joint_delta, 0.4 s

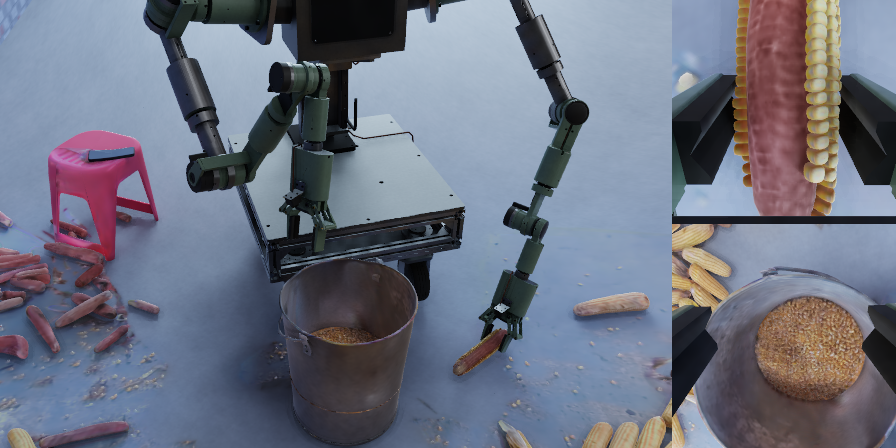R joints 141 -96 -94 -100 -8 136 83, 552 -235 532, 27 -18 -95, -90 -41 -18, 69. L joints 65 74 -2 -47 -56 4 8, 469 299 35, 22 -39 -89, -89 -46 -2, 46. Torso joints 222. Base. Camera 1707 -517 1392, -79 24 -56, 29 96 0

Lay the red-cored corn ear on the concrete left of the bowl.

R500500500500500500500501 L467511612539427441479454
